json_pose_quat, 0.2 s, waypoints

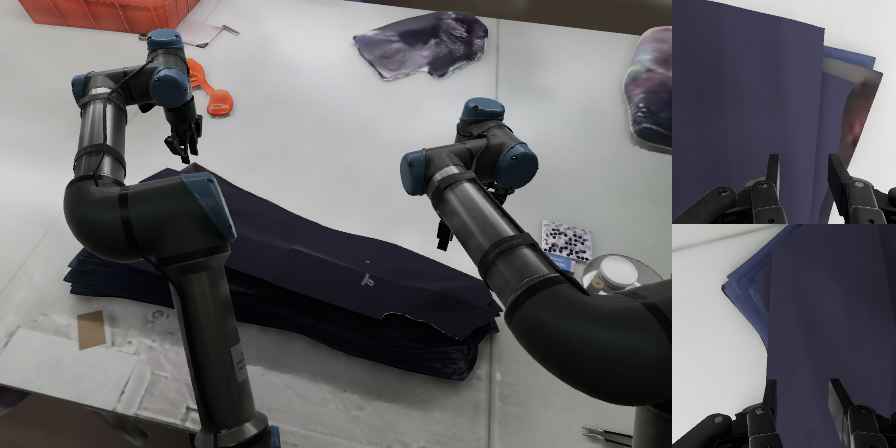R 615 -89 155, -28 2 -96, -93 25 27, 37. L 750 587 140, -13 1 -99, 99 -10 -13, 35. Camera -47 4 1007, 60 14 -79, 23 -97 0
{"right": {"position": [0.615, -0.089, 0.155], "rotation": [0.104, 0.605, -0.784, -0.094], "gripper": 0.037}, "left": {"position": [0.750, 0.587, 0.140], "rotation": [0.049, -0.739, -0.671, 0.045], "gripper": 0.035}}

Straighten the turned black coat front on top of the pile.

{"right": {"position": [0.619, -0.091, 0.129], "rotation": [0.106, 0.604, -0.784, -0.097], "gripper": 0.036}, "left": {"position": [0.755, 0.585, 0.116], "rotation": [0.059, -0.738, -0.670, 0.056], "gripper": 0.036}}
